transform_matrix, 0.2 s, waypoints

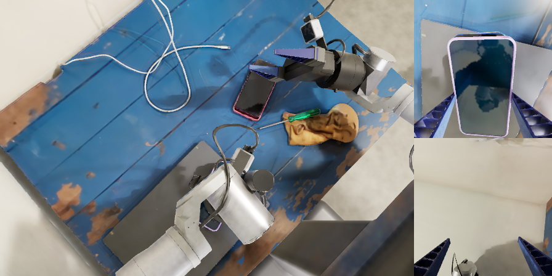R 403 -153 256, 67 64 38, 36 18 -92, 102. L 272 103 78, 13 -6 -99, -95 -29 -10, 82. Camera 249 159 907, 17 -16 -97, -69 -72 0
right matrix: 0.657 0.356 0.665 0.403 -0.746 0.179 0.641 -0.153 0.109 -0.917 0.383 0.256; gripper: 0.102
left matrix: 0.276 -0.953 0.128 0.272 -0.956 -0.286 -0.065 0.103 0.098 -0.104 -0.990 0.078; gripper: 0.082

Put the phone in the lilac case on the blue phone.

right matrix: 0.656 0.355 0.666 0.403 -0.747 0.179 0.640 -0.153 0.108 -0.918 0.382 0.256; gripper: 0.103
left matrix: 0.274 -0.953 0.128 0.272 -0.957 -0.284 -0.065 0.103 0.098 -0.105 -0.990 0.072; gripper: 0.041
